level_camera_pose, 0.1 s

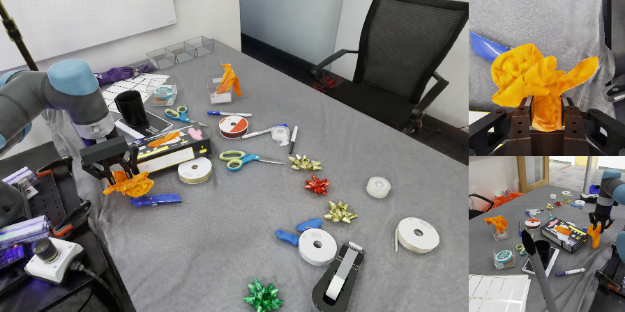R -320 526 506, 0 100 0, -88 0 -48, 28. Camera 614, -4 68 73, 100 5 0
R420631377500600500412500452028

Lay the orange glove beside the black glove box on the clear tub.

R420613377500600500412500452021
